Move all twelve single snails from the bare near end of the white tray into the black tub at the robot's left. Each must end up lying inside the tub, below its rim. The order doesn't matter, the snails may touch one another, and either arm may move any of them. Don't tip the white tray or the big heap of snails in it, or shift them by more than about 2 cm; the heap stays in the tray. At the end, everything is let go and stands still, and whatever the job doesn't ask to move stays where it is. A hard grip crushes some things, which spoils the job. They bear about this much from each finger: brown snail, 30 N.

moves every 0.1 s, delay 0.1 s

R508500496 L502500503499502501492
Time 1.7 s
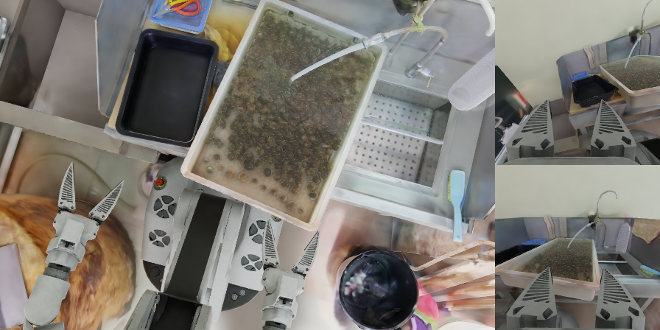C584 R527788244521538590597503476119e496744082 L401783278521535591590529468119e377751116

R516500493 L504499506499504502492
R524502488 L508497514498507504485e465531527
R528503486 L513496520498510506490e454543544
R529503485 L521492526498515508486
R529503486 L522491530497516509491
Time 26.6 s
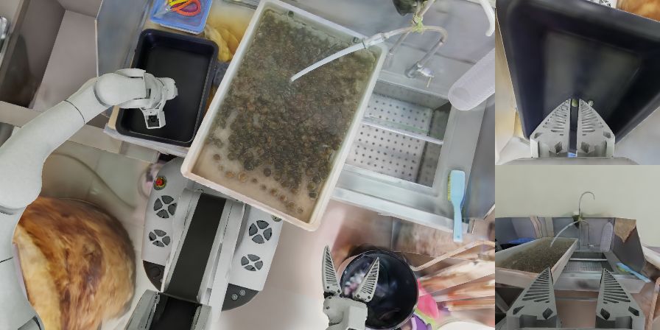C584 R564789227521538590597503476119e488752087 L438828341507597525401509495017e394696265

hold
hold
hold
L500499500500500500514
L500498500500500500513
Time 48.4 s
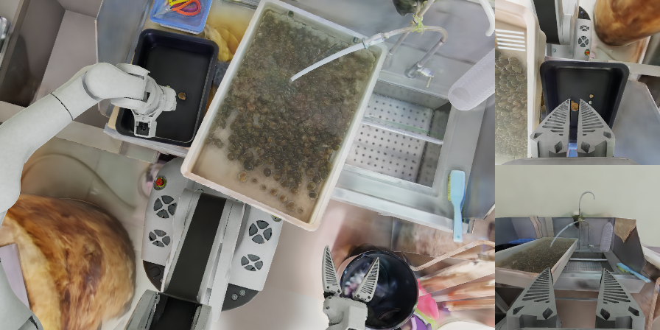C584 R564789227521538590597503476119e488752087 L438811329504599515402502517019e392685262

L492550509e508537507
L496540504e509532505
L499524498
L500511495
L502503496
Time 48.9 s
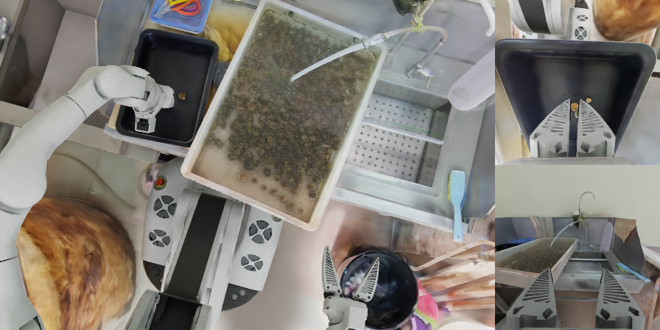C584 R564789227521538590597503476119e488752087 L435826333504599515402501518019e396697265

L502502497
L501501497
L501501498
hold
hold
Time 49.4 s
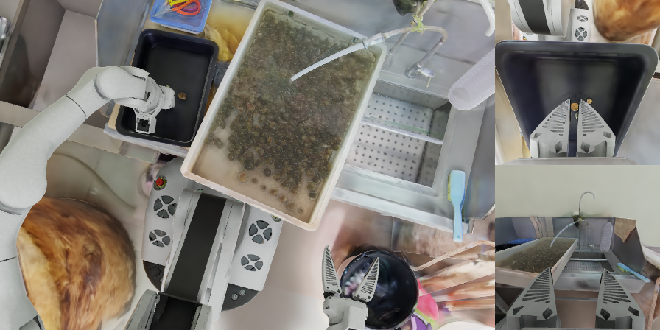C584 R564789227521538590597503476119e488752087 L436827333504599515402501518019e395697265

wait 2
L500499499500500500517
L500498499500500500517
L502487496500499500510
L505475493
L516460484500499499500
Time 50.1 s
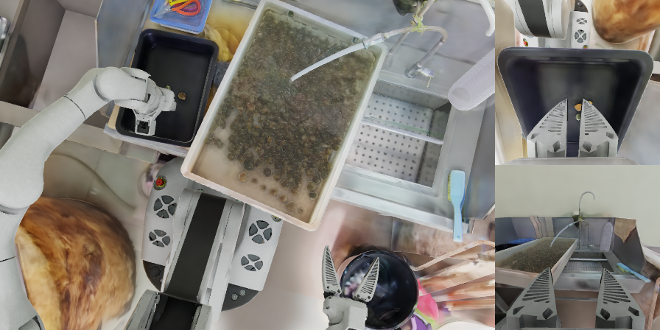C584 R564789227521538590597503476119e488752087 L437821328504599513402501518033e394693264

L523451476498499500500
L534453470498499500500
L541460467498499501500e504478494
L547467463498500501500e513482494
L547475461497500501500
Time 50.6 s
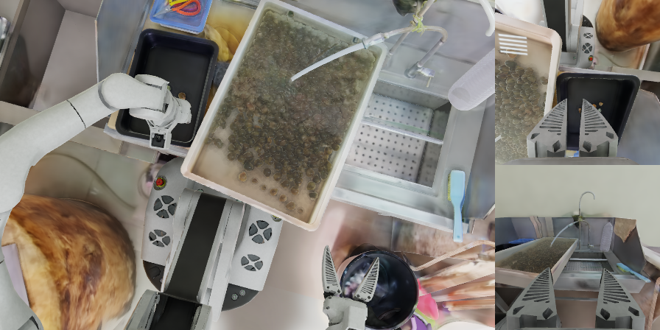C584 R564789227521538590597503476119e488752087 L453803313502600509401501517033e395683262

L550482460497499501500
L552488459497499501500
L551501458497500501500
L549512457497500501500e543500489
L544526458496499502500e546508488
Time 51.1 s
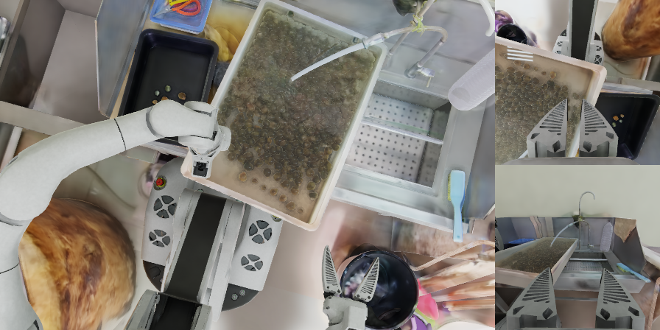C584 R564789227521538590597503476119e488752087 L479801291501600503401501516033e409681258

L542530463497499502500
L532530469
L523525474
L512513486
L504504494e507499496
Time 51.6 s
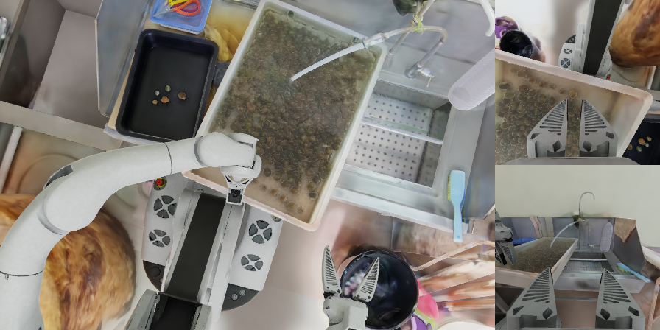C584 R564789227521538590597503476119e488752087 L493812278499600500401499516033e423686254

Le504497497
L500498501
hold
hold
hold
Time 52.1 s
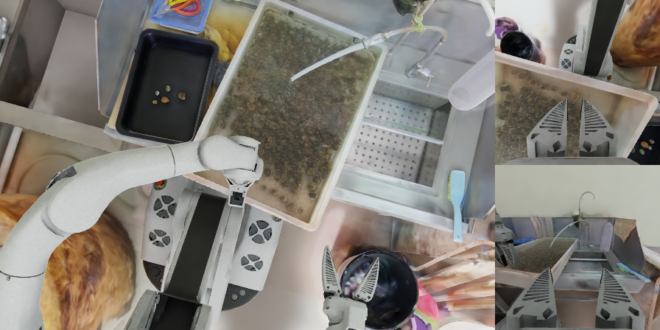C584 R564789227521538590597503476119e488752087 L493812278500600500401500515033e425686253

hold
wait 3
L500507500
L499514499
L499523498
L499527498
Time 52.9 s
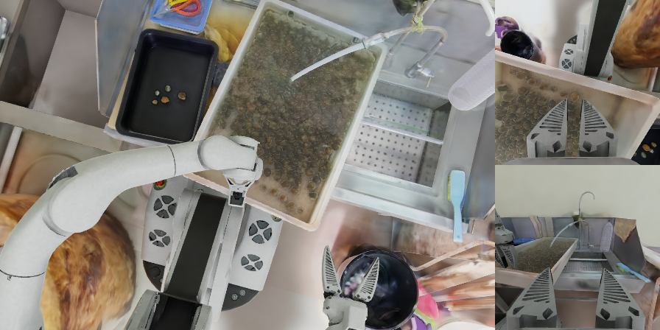C584 R564789227521538590597503476119e488752087 L493818278500600500401500515033e426689253

L499525498
L500522499
L500513500500501500495e507506497
L499506499500501500495e505501497
L501499498500501500495
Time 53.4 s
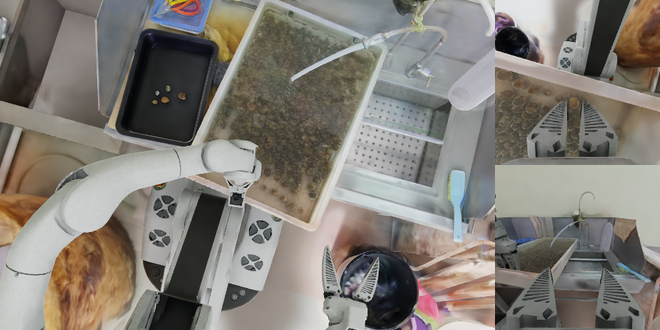C584 R564789227521538590597503476119e488752087 L492825278500600500401500515029e428693253

L501499498500501500495
L500500499500501500495
L500500499500500500495
L500500499500500500495
L500500500500500500495
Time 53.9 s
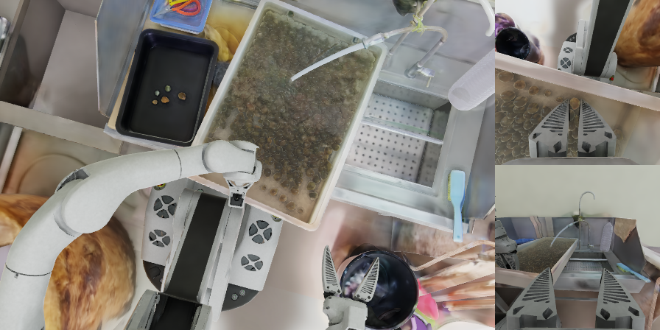C584 R564789227521538590597503476119e488752087 L492824278500600500401500515024e428692253

L500500500500500500495
L500500500500500500509
hold
hold
hold
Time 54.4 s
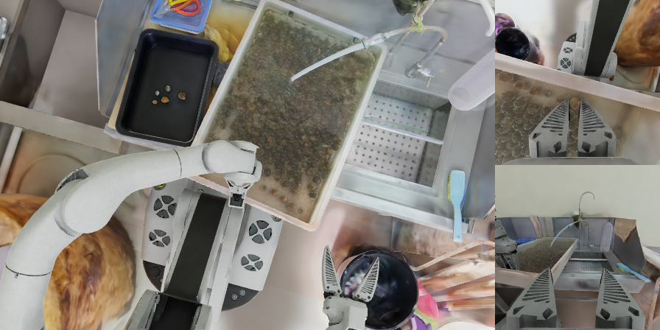C584 R564789227521538590597503476119e488752087 L492824278500600500401500515024e427691253

L499489501
L498478503
L490463512
L483454520502501499500
L473455530503501499500
L466460534503500499500
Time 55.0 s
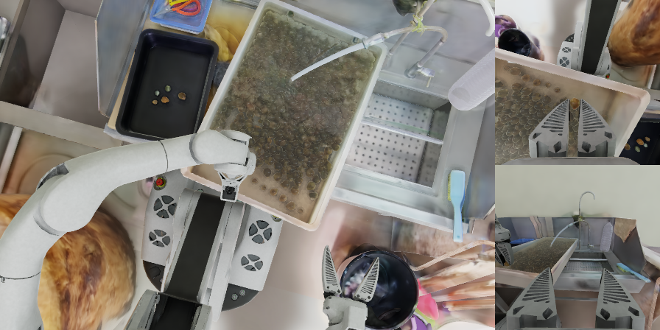C584 R564789227521538590597503476119e488752087 L486808284500600502401500516024e420682254

L459468538504500499500
L455473540504501499500
L455482541503501499500
L455491543503500499500
L458507543504500498500
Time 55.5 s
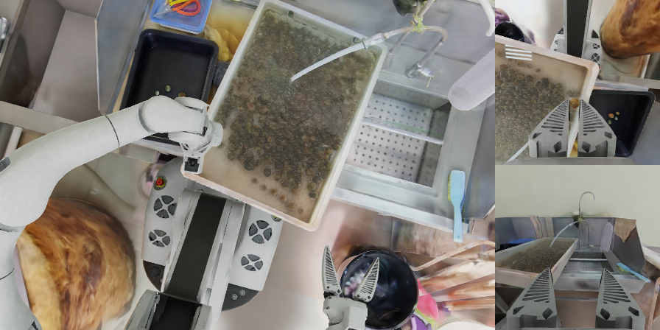C584 R564789227521538590597503476119e488752087 L465798304502600507401501517024e405676257

L462520543504501498500
L467534538503501499500
L471543534
L476547529501500499500
L478549527502500499500e501539510
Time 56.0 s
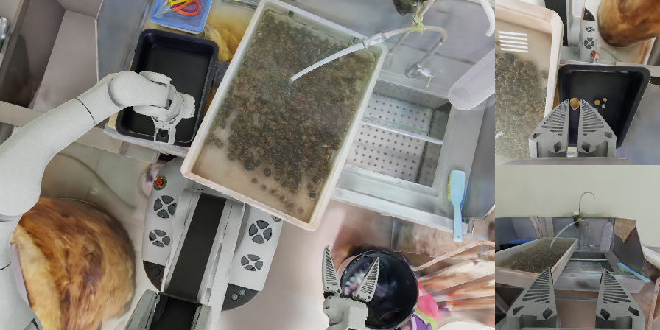C584 R564789227521538590597503476119e488752087 L449815327506599515402503518024e401687262

L485542517
L490535508
L497519502
L499508499
L500502499
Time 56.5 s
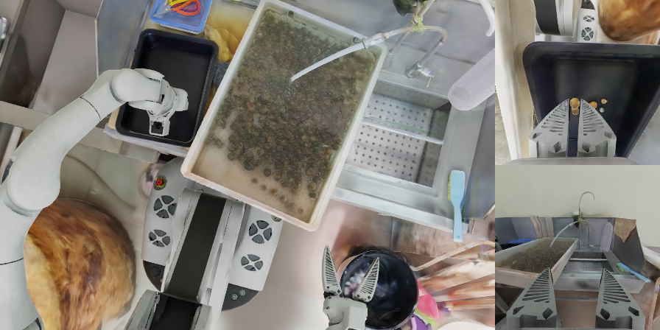C584 R564789227521538590597503476119e488752087 L445826331506599515402503517024e403696264

hold
hold
L500500499500501501514
L500499499500501501511
L502487495500500500506
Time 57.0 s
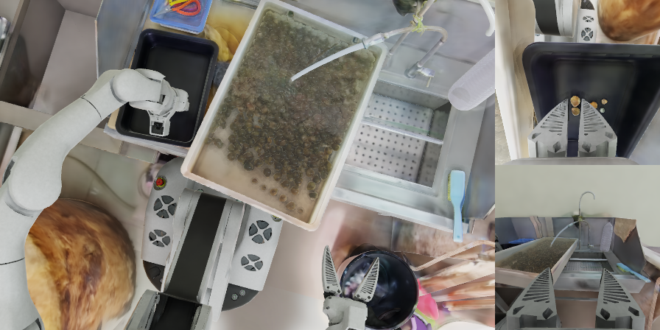C584 R564789227521538590597503476119e488752087 L446826331506599515402503518034e402695263

L503476492
L512458486499502500500
L518447478498504501500
L530450469498505501500
L538458465498505501500
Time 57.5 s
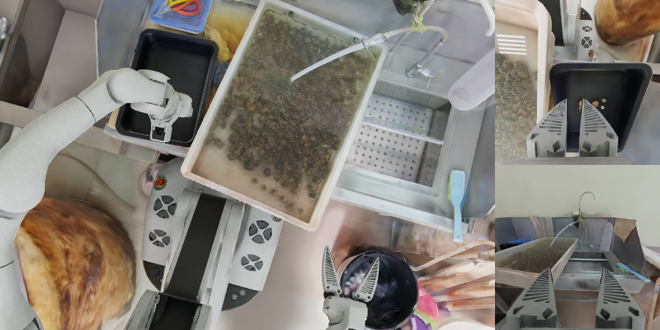C584 R564789227521538590597503476119e488752087 L452808320504599511403502523034e402685261

L547471462498505501500e516487493
L551480461498506502500e524495493
L551494457497505502489
L552501457497505502489
L551509456497505502494
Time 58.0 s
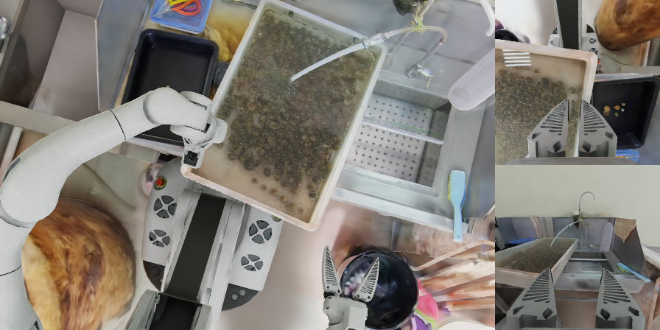C584 R564789227521538590597503476119e488752087 L479800297502600505405500533022e415683256

L551516455497505502500
L547524456496505502500
L544529457496506502500
L533527464497504501500e537522481
L525522470498502501500
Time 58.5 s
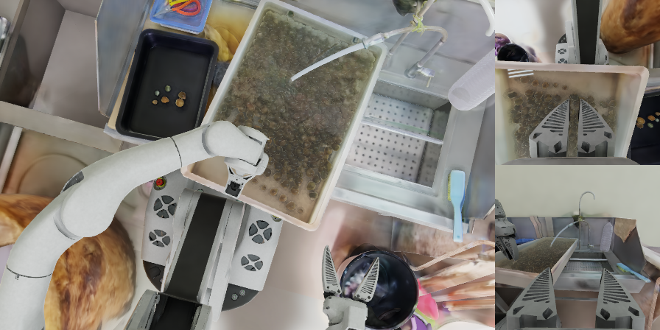C584 R564789227521538590597503476119e488752087 L498810279500600500408500540022e430690251

L513510486
L505504494
hold
hold
hold
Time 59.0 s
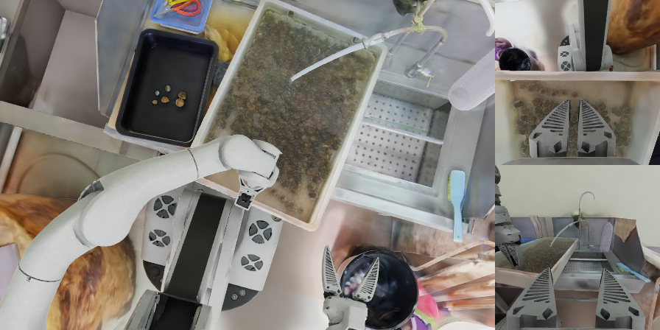C584 R564789227521538590597503476119e488752087 L502813276499600500409499541022e436693247

L499507498
L499514498
L499522498
L499526499
L499524499
L499520500
